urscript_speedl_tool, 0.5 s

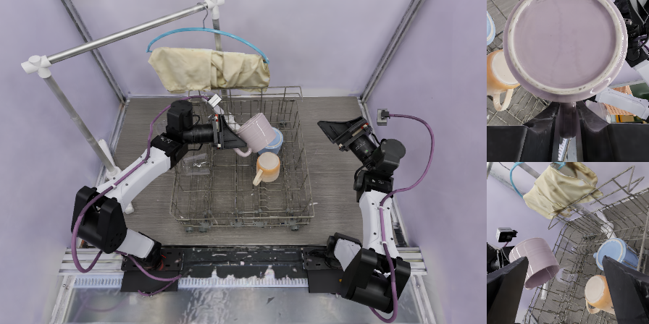R 246 636 487, -51 -9 86, 50 78 37, 88. L -11 674 457, 96 18 22, 27 -81 -52, 15. Camera 970, -1 87 50, 100 1 0

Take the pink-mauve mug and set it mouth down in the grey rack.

speedl(in_tool([0.001, -0.002, 0.000, 0.00, 0.01, 0.00]), a=5) # right
rq_move(0) # right
speedl(in_tool([-0.124, -0.011, 0.048, 0.17, -0.28, 0.65]), a=5) # left
rq_move(255) # left
